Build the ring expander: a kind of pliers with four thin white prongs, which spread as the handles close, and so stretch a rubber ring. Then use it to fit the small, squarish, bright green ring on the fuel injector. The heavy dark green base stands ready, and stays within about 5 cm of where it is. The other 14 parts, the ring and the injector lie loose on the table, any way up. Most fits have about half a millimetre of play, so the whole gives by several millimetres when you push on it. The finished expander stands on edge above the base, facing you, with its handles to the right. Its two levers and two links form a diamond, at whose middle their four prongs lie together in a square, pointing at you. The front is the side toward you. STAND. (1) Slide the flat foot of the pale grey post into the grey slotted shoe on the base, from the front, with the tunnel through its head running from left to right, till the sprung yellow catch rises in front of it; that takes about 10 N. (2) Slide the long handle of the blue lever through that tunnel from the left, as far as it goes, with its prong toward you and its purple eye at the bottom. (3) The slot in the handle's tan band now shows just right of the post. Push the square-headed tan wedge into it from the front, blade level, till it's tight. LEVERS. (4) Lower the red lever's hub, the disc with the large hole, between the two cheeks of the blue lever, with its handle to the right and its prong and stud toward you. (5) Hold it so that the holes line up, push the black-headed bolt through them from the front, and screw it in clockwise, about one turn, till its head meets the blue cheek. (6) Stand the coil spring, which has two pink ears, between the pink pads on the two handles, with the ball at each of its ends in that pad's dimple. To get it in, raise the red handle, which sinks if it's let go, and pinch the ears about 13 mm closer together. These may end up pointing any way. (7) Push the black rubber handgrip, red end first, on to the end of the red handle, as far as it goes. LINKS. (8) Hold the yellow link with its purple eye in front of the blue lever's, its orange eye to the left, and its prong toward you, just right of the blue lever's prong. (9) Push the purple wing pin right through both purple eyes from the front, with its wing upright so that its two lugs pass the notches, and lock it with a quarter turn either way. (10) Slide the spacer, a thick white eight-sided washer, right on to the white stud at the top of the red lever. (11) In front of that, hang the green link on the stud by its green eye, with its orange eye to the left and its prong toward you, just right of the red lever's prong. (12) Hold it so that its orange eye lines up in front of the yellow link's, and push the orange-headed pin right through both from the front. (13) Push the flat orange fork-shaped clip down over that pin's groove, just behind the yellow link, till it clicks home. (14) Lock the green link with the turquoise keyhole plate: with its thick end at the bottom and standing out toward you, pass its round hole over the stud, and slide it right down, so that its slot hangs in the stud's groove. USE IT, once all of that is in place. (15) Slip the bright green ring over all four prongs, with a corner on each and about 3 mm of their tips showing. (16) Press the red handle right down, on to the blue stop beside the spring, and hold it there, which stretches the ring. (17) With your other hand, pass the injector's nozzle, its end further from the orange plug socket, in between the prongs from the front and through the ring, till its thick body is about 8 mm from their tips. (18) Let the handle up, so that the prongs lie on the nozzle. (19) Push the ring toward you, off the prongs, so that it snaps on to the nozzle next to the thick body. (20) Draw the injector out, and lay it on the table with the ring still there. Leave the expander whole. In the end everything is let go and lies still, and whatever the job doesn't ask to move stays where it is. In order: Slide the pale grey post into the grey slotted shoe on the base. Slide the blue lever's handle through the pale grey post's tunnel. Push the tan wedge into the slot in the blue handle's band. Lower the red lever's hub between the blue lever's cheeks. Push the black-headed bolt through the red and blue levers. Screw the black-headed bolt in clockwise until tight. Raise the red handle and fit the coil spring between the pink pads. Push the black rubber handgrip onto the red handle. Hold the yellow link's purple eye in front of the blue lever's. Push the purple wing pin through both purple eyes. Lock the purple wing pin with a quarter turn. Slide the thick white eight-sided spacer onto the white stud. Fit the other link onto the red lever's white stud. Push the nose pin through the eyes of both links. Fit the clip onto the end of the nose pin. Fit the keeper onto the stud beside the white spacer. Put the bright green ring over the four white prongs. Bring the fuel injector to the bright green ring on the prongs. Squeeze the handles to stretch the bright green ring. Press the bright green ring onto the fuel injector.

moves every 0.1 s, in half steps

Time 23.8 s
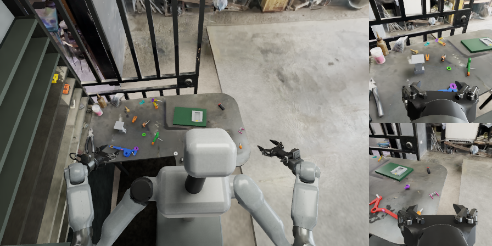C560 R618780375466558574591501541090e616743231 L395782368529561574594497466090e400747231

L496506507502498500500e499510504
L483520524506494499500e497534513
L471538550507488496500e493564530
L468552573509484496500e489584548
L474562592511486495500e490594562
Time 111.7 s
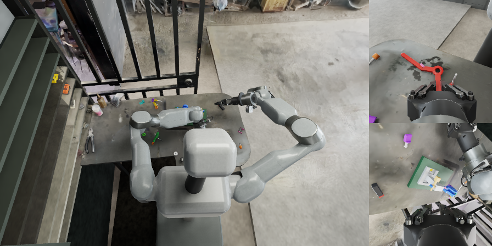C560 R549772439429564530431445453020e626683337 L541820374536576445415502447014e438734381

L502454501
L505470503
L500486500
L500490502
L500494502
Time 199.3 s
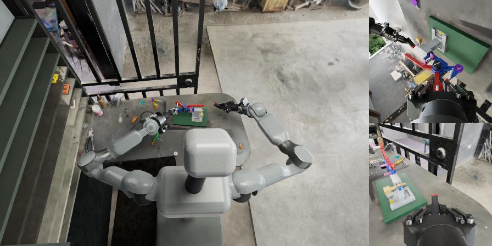C560 R558797453434558547557498582018e641742332 L490780438554543572432573507026e380753329

R463450474497464495490
R459446475499464496490
R459446475500464498490
R459446475500462500490
R459448475500462500490
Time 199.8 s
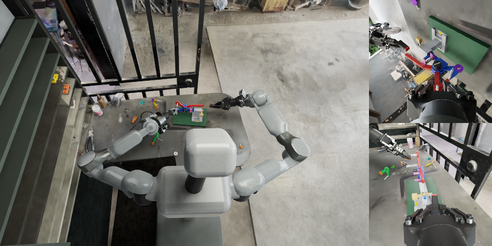C560 R549785444424560523528499596018e638739340 L490780438554543572432573507026e380753329

R462454478500466500490
R465458482500470502490
R480478492500484502490
R493494504
R500504502
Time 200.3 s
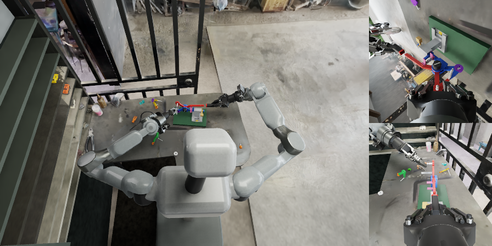C560 R542777440420559508509499600018e633737348 L490780438554543572432573507026e380753329

hold
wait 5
R496500499500500498490
R490500500499502496490
R484500500
R479500499
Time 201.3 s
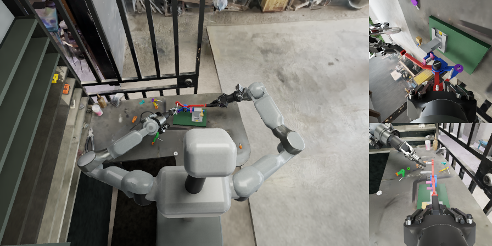C560 R541778441421561508510499600018e633737349 L490780438554543572432573507026e380753329

R477502499
R482502500
R483502498
R485500495e499488504
R481500496e497486505
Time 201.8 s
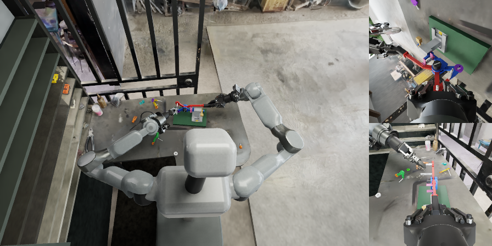C560 R537778441421561508510499600018e632736350 L490780438554543572432573507026e380753329

R481500498500498500490
R477500499
R476502502
R477502499
R477502499
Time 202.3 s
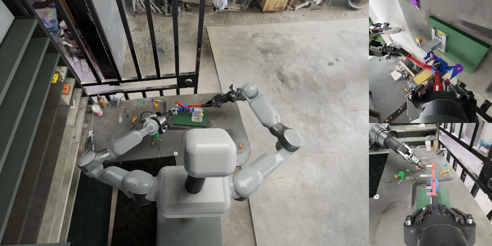C560 R533779441421561508509499600018e631736352 L490780438554543572432573507026e380753329

R475502498
R473502498
R476500495
R481500496
R478500495e496490507
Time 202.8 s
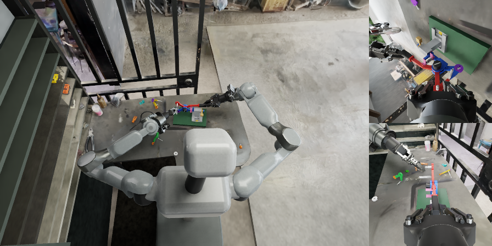C560 R530780442421561508510499599018e630736353 L490780438554543572432573507026e380753329

R480500494e496490507
R478498493500496502490
R475498491500494502490
R475498489500494502490
R477498491
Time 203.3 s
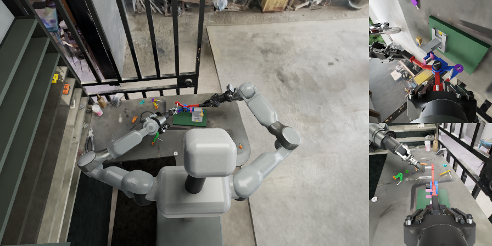C560 R529780442421561508510499600018e629735354 L490780438554543572432573507026e380753329

R479496490
R479496490
R482496492
R481496490
R482496492
R482496492
R481496490
R491498496500498502490
R500500500500500500490
R498500499500500500514
R498500499500500500512
R498500499500500500510
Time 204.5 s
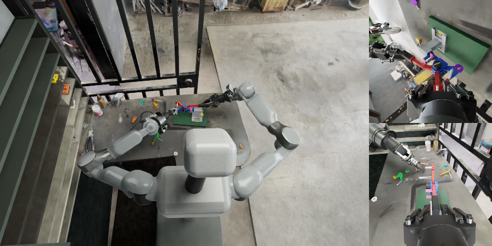C560 R528780442421561508509499600027e629735354 L490780438554543572432573507026e380753329

hold
hold
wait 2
R510492498 L487498497496494499494
R518484498 L476498495489490498494
R525480500 L470494495487488499495
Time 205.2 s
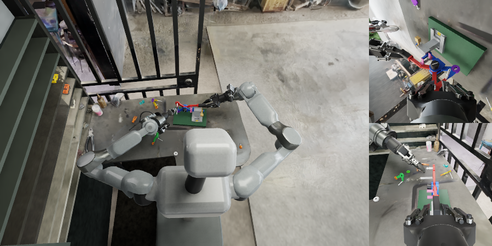C560 R529778441421561507508499600028e630734353 L487781437552547572433574500021e379753329

R521486501 L477492499491492498500
R521486503 L481498507493492497500
R521484501 L475506514492490500500
R523480503 L471506517489490498500
R523480503 L471506517489488498500
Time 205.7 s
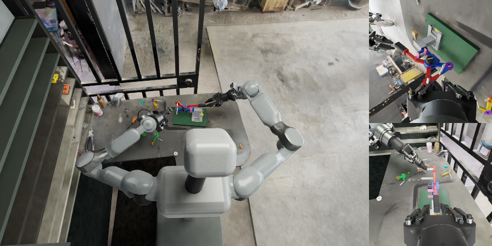C560 R533774440421561507508499600028e631733352 L481782439547553571434575488020e379752329

R524480505e507480494 L472508519489488498500
R517488504e505480495 L484502512494494499500
R513488503 L483504514496492499500
R511484502 L481508517493490497500
R511478502 L476512520489488498500
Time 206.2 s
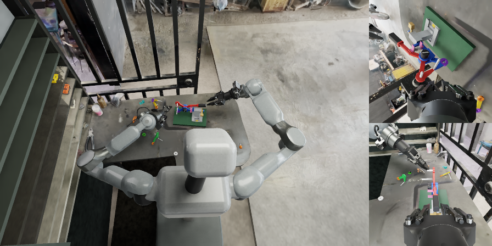C560 R536771440421561507509499600028e632730351 L477784441543556571437574479020e380752331

R511478504 L474510522489488498500
R511478504 L476508522491488498500
R509484504 L481506517494490499500
R507488504 L483506516494492499500
R507492503e501482498 L480508519491490498500
